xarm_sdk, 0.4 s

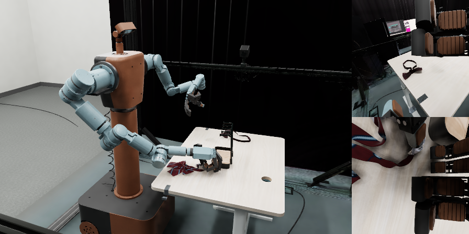R 575 -126 7, 5 2 -100, -98 17 -5, 27, tips -73 -77 105, -74 -111 111, -53 -125 110, -14 -82 62, 5 -92 54. L 353 428 152, 92 2 -39, 1 -100 -3, 147, tips -81 47 121, -118 210 87, -92 222 82, -12 82 61, 8 92 53. Camera 851 -1410 766, -32 88 -34, 94 34 0
right.set_servo_cartesian([575.1, -126.0, 6.7, -177.3, 1.5, -99.8])
right.set_gripper_position(157)
right.move_thumb(-73.1, -77.1, 104.7)
right.move_index(-74.0, -111.2, 111.2)
right.move_middle(-52.6, -124.8, 110.4)
right.move_ring(-14.2, -82.1, 62.3)
right.move_little(5.4, -92.1, 53.6)
left.set_servo_cartesian([353.4, 427.8, 152.4, -176.2, -67.0, -2.9])
left.set_gripper_position(848)
left.move_thumb(-80.7, 47.0, 120.7)
left.move_index(-118.0, 210.3, 86.7)
left.move_middle(-92.4, 222.4, 82.1)
left.move_ring(-12.1, 82.3, 60.9)
left.move_little(8.3, 91.8, 52.8)

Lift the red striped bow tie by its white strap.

right.set_servo_cartesian([574.9, -125.2, 7.3, -177.3, 1.5, -99.7])
right.set_gripper_position(86)
right.move_thumb(-72.8, -79.6, 102.0)
right.move_index(-71.5, -105.4, 108.0)
right.move_middle(-49.8, -117.9, 107.3)
right.move_ring(-14.2, -81.8, 61.7)
right.move_little(5.4, -91.9, 52.9)
left.set_servo_cartesian([353.3, 427.8, 152.3, -176.1, -66.9, -2.9])
